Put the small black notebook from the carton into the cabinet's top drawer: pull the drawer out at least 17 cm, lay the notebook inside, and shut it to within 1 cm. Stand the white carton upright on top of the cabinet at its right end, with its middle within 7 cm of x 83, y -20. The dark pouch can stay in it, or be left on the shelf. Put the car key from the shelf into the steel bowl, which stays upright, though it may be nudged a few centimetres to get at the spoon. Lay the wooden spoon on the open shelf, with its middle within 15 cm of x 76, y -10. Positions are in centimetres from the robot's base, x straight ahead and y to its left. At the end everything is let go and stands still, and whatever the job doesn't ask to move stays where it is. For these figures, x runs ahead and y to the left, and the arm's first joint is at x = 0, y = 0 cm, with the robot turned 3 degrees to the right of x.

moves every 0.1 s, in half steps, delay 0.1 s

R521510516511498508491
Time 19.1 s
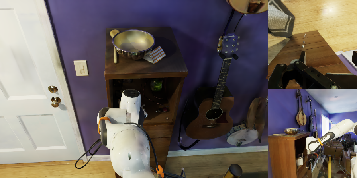C543 R493745409494600496401494510087e499636299

R542522531521498516491
R560532544532498524483
R572538547536496527491
R575540548538496528483
R571540550538496528491
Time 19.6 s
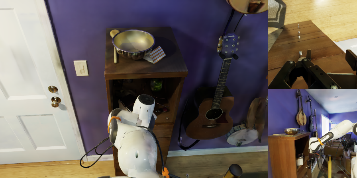C543 R501749415482598510402481508067e501636300

R566536548536496524483
R558534545532496520491
R546528540529496515492
R528520531520496508500
R523514529516498506491
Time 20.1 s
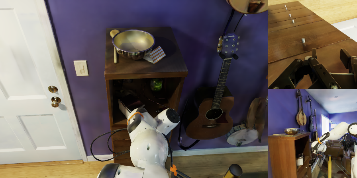C543 R513755422466590528407464501049e505637306

R519510529516498506491
R520508532516498506493
R523508529515498504500
R523508529512498503500
R522508527512498503500
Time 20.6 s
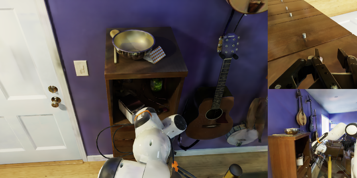C543 R516757424461586534409460497040e505637310

R519508526511498504500
R519506524511498504500
R512504521508498503500
R508500516
R503498514
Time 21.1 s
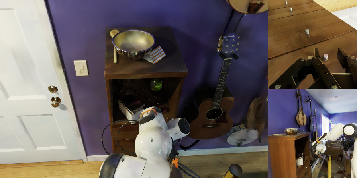C543 R519758427460583539409458495040e506638313

R502496513
R501496511
R501498511
R500498509
R498500505
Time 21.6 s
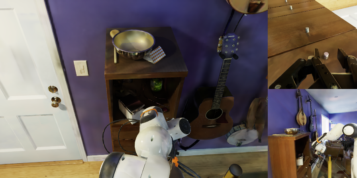C543 R519758428459582539409458494040e506638313

hold
hold
hold
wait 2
R494510514
R486520527
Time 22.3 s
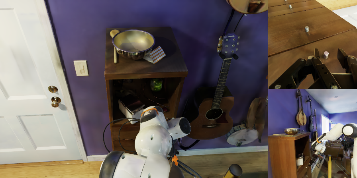C543 R519758428459582540410458494040e506638315

R483526533
R484530535
R489528532
R492524529
R494520523
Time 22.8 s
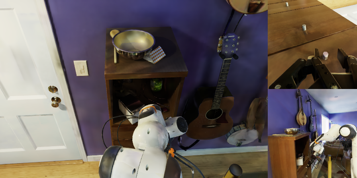C543 R516761433458582539410456493040e505639320

R494518521
R494518516
R494518516
R497516512
R499512512500502496460
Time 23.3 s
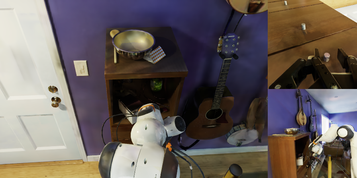C543 R514764436457581539410456493040e504641324

R502508508500502496460
R503506505500502496463
R503504505500502496473
R502504504500502496482
R502502504500502496488
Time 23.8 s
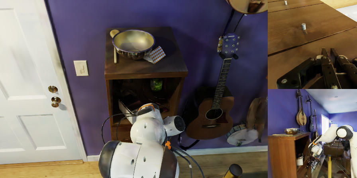C543 R514765436457582539410456493012e504641325

R502502504500502496488
R502502504500502496488
R502502504
R502502504
R502502504
R502502504
R502502504
R502502504
R502502504
R502502504
R502502504
R502502504
R502502504
R502502504
R502502504
R502502504
R502502504
R502502504
R502502504
R504502485
R505502464
R506502435
R507502405
R509502382
R510502366
R510502357
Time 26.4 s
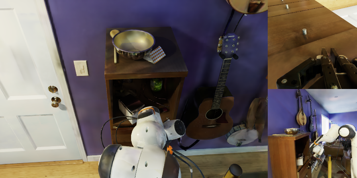C543 R515765430458582539410457493012e505639320

R510502357
R512502356
R510502357
R509502360
R509502391
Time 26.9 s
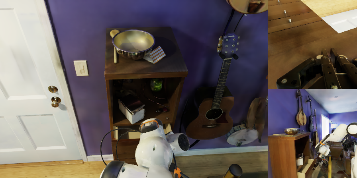C543 R516765411458582539410457494012e506637305

R509502400
R507502410
R506502417
R506502421
R506502430
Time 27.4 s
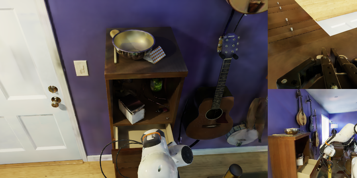C543 R517765398458582539410457493012e506636292

R505502437
R504502449
R504502454
R505502455
R505502455
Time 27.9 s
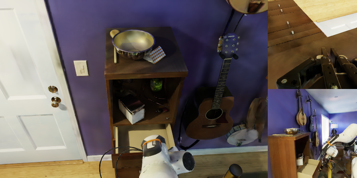C543 R517765392458582540410457493012e505637285

R504502454
R504502458
R504502462e481506465
R503502470e481506471
R503502474497502499514
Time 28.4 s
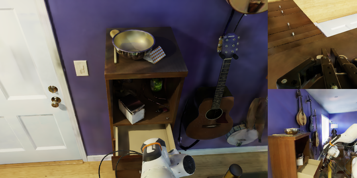C543 R517765389459582540410458493012e505638281

R502502477497502499512
R502502477498502501512
R497500481
R492496488
R489494496
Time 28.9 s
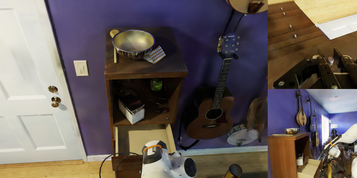C543 R519766386459582540409458494025e503638280

R491496500
R495498503
hold
hold
hold
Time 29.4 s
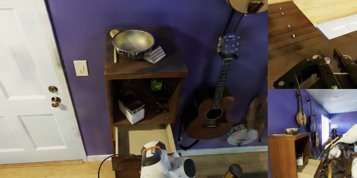C543 R518765385459582540410457494025e503638278

hold
hold
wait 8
R504500503
R504500503
hold
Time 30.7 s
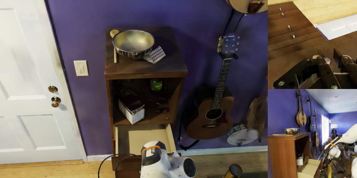C543 R518766386459582539410457494025e503638279

hold
hold
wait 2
R512456497504508509500
R523414493507516519500
R530372492510522526500
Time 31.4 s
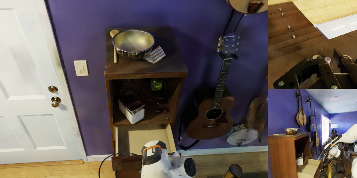C543 R518764386458582539411455496025e502639277

R529346490515528531500
R502342499524522531500
R474348506533516531500
R446364522537510531500
R427376538541508533500
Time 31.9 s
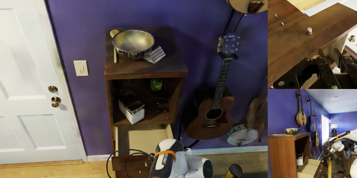C543 R521739388449568553420440501025e497644263

R424402550535512534500
R428424557525518537500
R452458539514516524500e514510482
R463476547508522525500e516498501
R468482558502528528500
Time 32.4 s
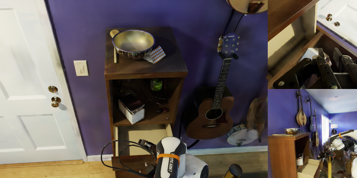C543 R510722398442546567435424495025e500648255

R467488574500532531500
R465494584496532533500
R477502562495524522500
R481502570494524521500
R485496579495528522500
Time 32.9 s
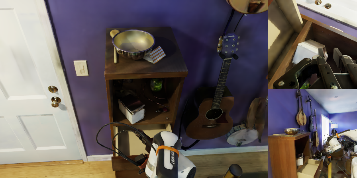C543 R503718410445533577453412504025e505646260

R489498563498522514500
R487502564498520514500
R489502563498522514500
R490500563498522514500
R493504546497516508500
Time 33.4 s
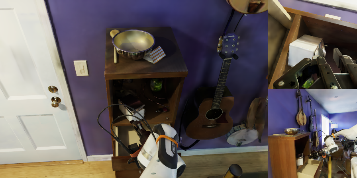C543 R500716421451525584469405510025e507641269

R495506540496514506500
R497504535498514505500
R496502533498514505500
R496504529499512503500
R497504526498512501500
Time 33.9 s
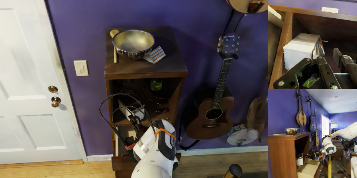C543 R498715428456522587479403513025e507639277

R498504523498510501500
R497504521498510501500
R499504521498510501500
R499506516499508498500
R501506511498506496500
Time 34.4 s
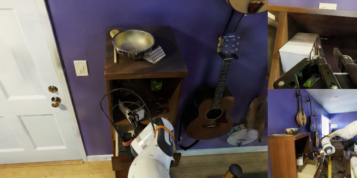C543 R497714432458520589484402515025e506638280

R503506505500506496500
R504506503500504496500
R503504501499504494500
R503504501499504494500
R503504501
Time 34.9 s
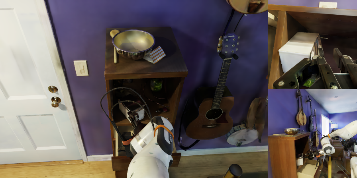C543 R496715433459520589484402515025e506638282

hold
hold
R504500500
R504500500
hold
